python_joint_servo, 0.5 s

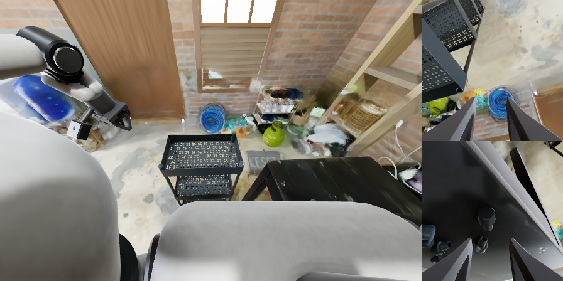R joints -57 106 -116 -132 -80 9 -30, 181 -314 801, 27 -13 -95, 56 83 5, 36. L joints -73 85 -62 -110 -108 -69 19, 404 356 1032, 19 -7 -98, 36 93 0, 31. Torso joints 600. Base. Camera 64 61 1326, 69 -1 -73, 0 -100 2
right.servo_j([-0.994, 1.858, -2.033, -2.311, -1.399, 0.159, -0.515])
right.gripper.move(0.036)
left.servo_j([-1.275, 1.490, -1.082, -1.913, -1.877, -1.198, 0.335])
left.gripper.move(0.031)
torso.move(0.600)
base.move(0.000, 0.000, 0.000)

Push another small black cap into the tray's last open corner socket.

right.servo_j([-0.979, 1.830, -2.112, -2.311, -1.546, 0.284, -0.568])
right.gripper.move(0.038)
left.gripper.move(0.032)
